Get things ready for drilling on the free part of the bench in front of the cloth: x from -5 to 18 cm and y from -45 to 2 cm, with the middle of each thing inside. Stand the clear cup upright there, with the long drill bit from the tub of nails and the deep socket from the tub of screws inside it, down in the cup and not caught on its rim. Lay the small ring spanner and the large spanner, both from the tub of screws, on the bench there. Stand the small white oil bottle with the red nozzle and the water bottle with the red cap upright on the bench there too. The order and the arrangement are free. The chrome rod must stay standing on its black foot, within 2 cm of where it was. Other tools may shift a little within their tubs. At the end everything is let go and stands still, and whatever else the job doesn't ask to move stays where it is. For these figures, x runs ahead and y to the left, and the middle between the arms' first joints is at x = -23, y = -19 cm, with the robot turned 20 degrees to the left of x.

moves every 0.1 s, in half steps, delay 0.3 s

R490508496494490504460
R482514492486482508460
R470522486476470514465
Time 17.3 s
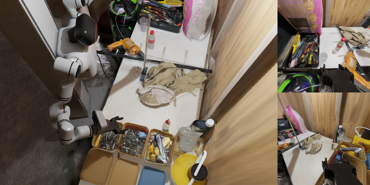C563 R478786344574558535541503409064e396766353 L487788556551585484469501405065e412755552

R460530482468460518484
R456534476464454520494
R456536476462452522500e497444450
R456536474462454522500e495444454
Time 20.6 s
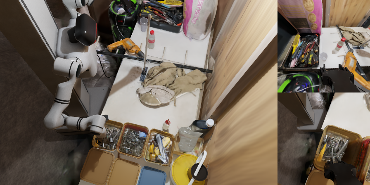C563 R450824326500600500599500510018e400749336 L487788556551585484469501405065e412755552

R498508502
R500508502
R498508500
R500508500
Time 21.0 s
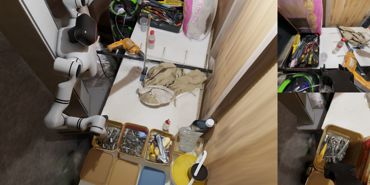C563 R450825326500600500600500510018e399750336 L487788556551585484469501405065e412755552

R500510500
R500510502
R500500500
hold
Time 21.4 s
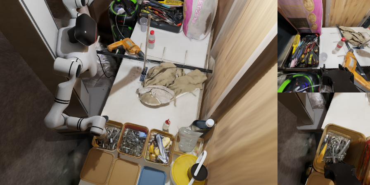C563 R450826326500600500600500510018e399750337 L487788556551585484469501405065e412755552

R500498500
R500498500
hold
R500504502500500500493
R500510502500500500493
R500508502500500500490
R500506502500500500492
R502504502500500500494
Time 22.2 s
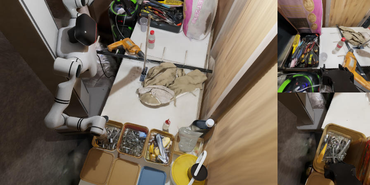C563 R450827326500600500599500510013e399750337 L487788556551585484469501405065e412755552

hold
hold
hold
hold
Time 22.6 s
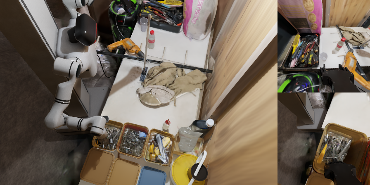C563 R450827326499600500599501510004e399750337 L487788556551585484469501405065e412755552

R500480502
R500460502
R508444520500504500497
R512440542500510500497
R525446576498512500497
R531454596496514502497
R539466612496512502497
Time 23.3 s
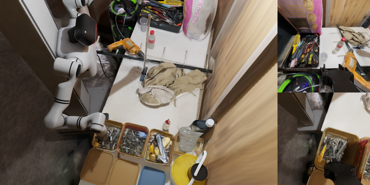C563 R450819329499600500600501506004e402749335 L487788556551585484469501405065e412755552

R539472614496514502497e606498495
R539488618498514502497e610498505
R539498612496514500497
R535534604500516496497
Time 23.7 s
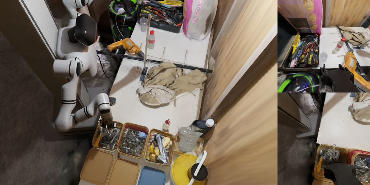C563 R456811349497600497600503491004e415752335 L487788556551585484469501405065e412755552

R531566596506516494497e534538540
R519584570508518496497e494528524
R515588546506514494497
R504574524504510496497
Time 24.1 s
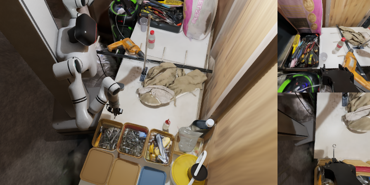C563 R463815370497600496598502478004e432756340 L487788556551585484469501405065e412755552

R498554514
R500540504
R500532502
R500518502
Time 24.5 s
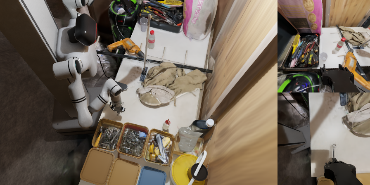C563 R465830379500600500595500470004e428761345 L487788556551585484469501405065e412755552

R498506502
hold
hold
hold
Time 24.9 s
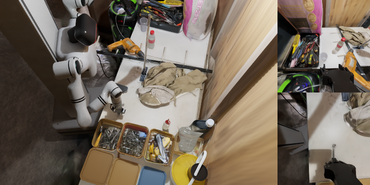C563 R466835379500600500595500470004e426763346 L487788556551585484469501405065e412755552

R498502502500500500519
R498500502500500500519
R500500500500500500515
R494502502500500502505
R494504502
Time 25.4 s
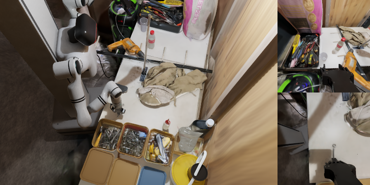C563 R465836379500600500595500470007e426763346 L487788556551585484469501405065e412755552

R494504502
R492504502
R492476500502508502500
R492450500502516504500
R498434486500536502500
R496432480498554500500
